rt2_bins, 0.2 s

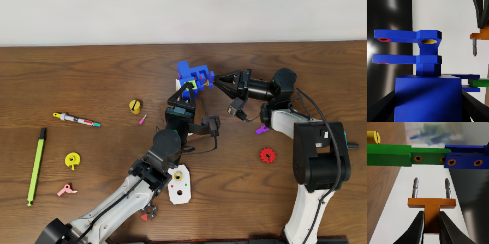R 478 -71 199, 26 97 1, -1 -1 100, 15. L 389 20 298, 96 -29 1, 1 0 -100, 52. Camera 50 42 932, 38 -1 -93, -3 -100 0

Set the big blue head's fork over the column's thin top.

0 128 128 128 128 128 128 255 128 128 125 128 128 128 223
